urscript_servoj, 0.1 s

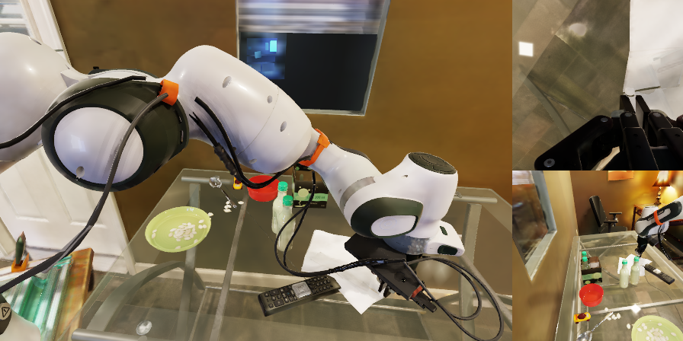R joints -8 60 -6 -67 10 132 -25, 763 -156 15, 7 2 -100, -16 99 1, 9. Camera 333 -388 546, 35 80 -50, 92 -39 1
servoj([-0.1397, 1.0519, -0.1108, -1.1729, 0.1680, 2.2998, -0.4430])
rq_move(230)

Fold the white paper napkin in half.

servoj([-0.1304, 1.0408, -0.1188, -1.2033, 0.1606, 2.3193, -0.4380])
rq_move(255)
